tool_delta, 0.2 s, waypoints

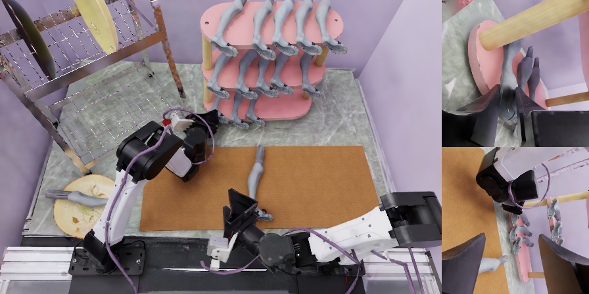R 39 780 301, -72 11 68, 15 -94 32, 67. L -7 885 665, 8 3 100, 45 -89 -1, 20. Camera 944, 2 86 52, 100 -3 0

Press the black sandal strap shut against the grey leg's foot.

R500500500500500500499 L501495500501500501480
